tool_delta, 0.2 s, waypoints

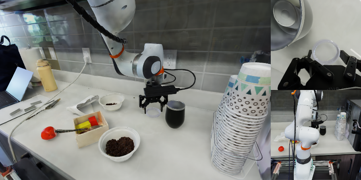R 76 397 588, 1 100 2, -99 1 -13, 79. Camera 425, -2 41 91, 100 4 0

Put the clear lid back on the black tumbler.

R496506422502504513490
